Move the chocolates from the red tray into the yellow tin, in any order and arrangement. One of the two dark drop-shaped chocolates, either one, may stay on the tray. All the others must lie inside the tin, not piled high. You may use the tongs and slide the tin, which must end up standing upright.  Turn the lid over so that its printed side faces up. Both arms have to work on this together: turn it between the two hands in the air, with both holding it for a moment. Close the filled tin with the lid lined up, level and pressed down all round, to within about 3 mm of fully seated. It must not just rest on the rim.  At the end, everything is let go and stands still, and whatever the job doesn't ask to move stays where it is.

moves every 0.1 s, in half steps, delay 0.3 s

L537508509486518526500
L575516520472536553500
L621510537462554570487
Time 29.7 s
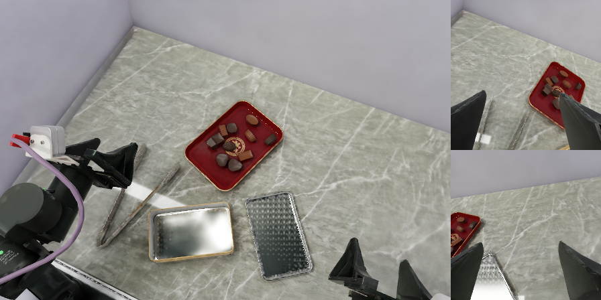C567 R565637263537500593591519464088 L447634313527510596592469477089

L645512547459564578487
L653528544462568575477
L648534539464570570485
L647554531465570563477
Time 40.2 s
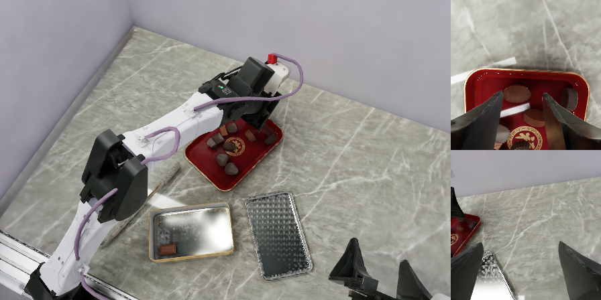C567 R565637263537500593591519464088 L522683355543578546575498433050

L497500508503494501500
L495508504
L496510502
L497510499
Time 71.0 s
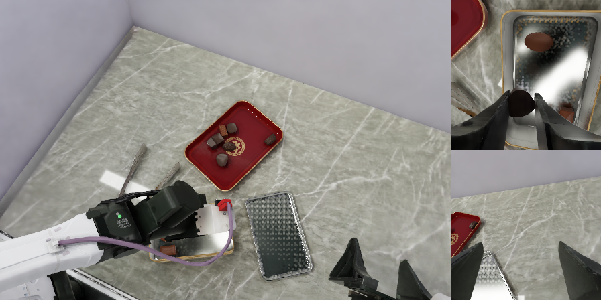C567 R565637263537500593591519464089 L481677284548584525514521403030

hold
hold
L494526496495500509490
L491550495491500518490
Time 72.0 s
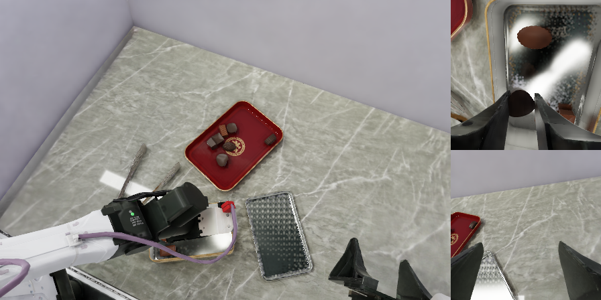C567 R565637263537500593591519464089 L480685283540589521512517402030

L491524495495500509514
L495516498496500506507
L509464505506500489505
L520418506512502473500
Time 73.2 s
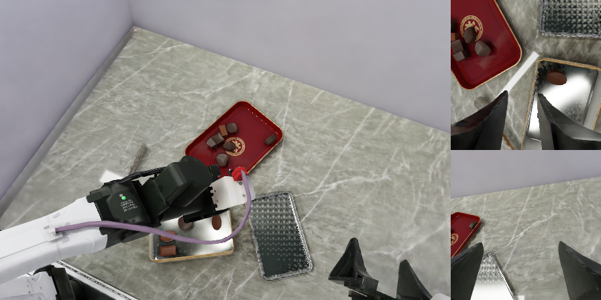C567 R565637263537500593591519464089 L496662296556576534528521406036

L604536644480458490494
L594556646480458490500
L571582630481462493500
L553596614482466495500
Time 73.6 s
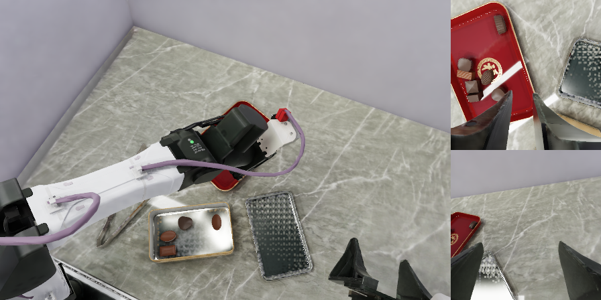C567 R565637263537500593591519464089 L517663317553576537546511412026

L528596569485480500500
L518584534488492503500
L506552508492498506500
L507522506
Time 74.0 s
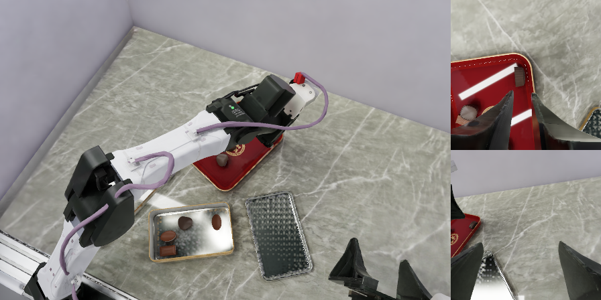C567 R565637263537500593591519464089 L531674338551575541561502421024

L507504506
L503506503
L500512500
L500516500
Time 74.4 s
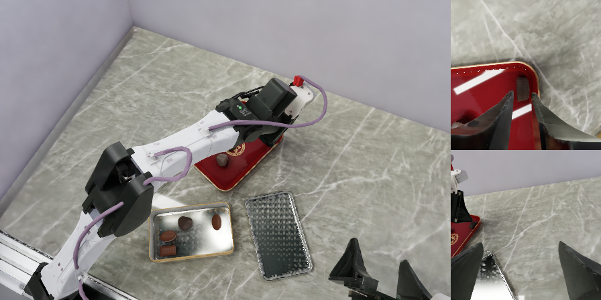C567 R565637263537500593591519464089 L532681340549577540563500422024

L500516500
L499514498
L497510499
hold
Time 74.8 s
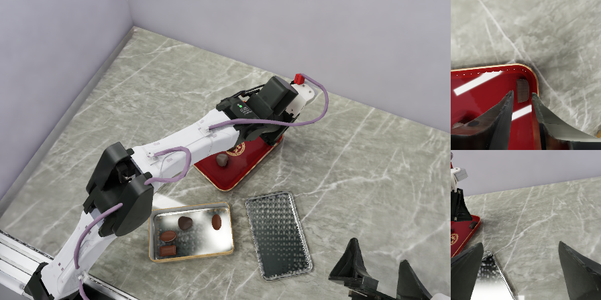C567 R565637263537500593591519464089 L533681341549577540563500422024

hold
hold
hold
L498518501498500501500
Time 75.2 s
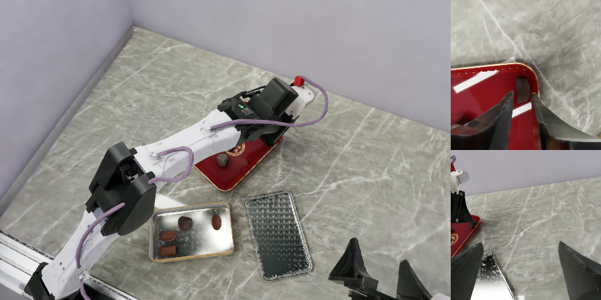C567 R565637263537500593591519464089 L533682340548579539563500423024

L497538499497500503500
L497546497495500504500
L495548498494500507500
L495548498495500504500
L495544498495500504500
L495540498495500504500
L495542498495500504500
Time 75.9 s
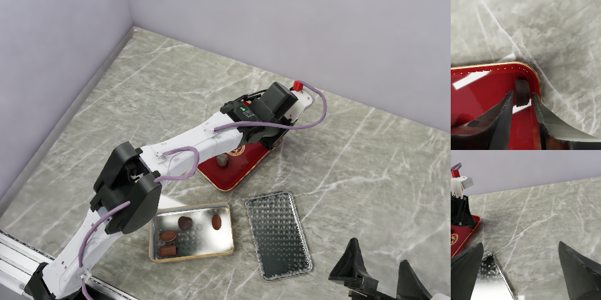C567 R565637263537500593591519464089 L532688340545581537563500423024

L497534497497500503485
L497530497497500503485
L495532498497500503489
L495530498497500503491
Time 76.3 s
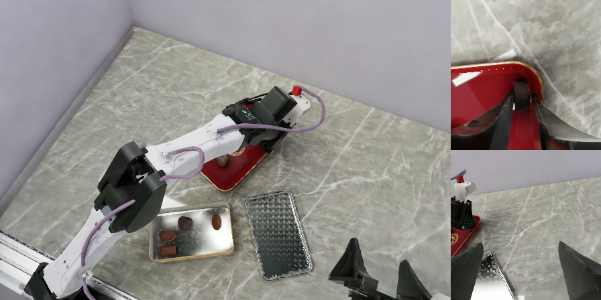C567 R565637263537500593591519464089 L532692339544582536563500423021

L495532498497500503491
L493530499497500503491
L503452503506502493490
L510376507516504482490
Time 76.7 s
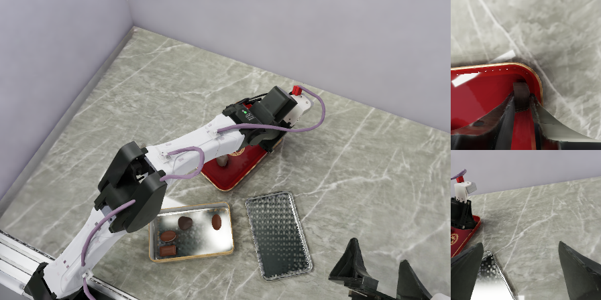C567 R565637263537500593591519464089 L532692339545582536563500422018

L506334464516520477490
L500294423518534472490
L479278378516548468490
L466278355517556466490
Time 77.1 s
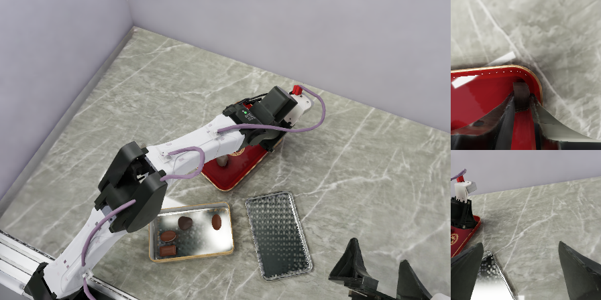C567 R565637263537500593591519464089 L532691339545582536563500422018

L449322332514560469490
L434370324508560474490
L417420325505558478490
L408444329504556480490
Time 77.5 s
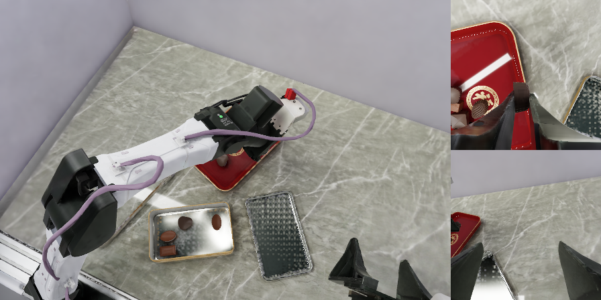C567 R565637263537500593591519464089 L523672323555579528550496414018

L402464336503554479490
L404474341504552476490
L412492362503546479490
L419510379501542482490
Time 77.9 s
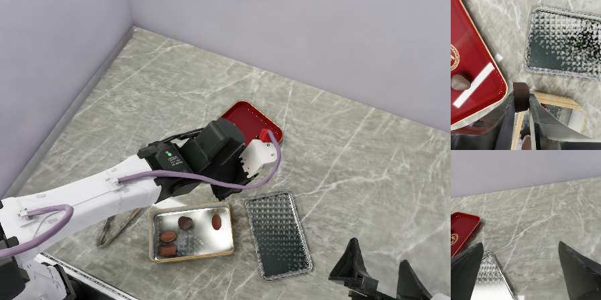C567 R565637263537500593591519464089 L506666296562578511529491405018

L445524420497528493490
L461538450492514502490
L486520475496510500490
L497504484498508496490
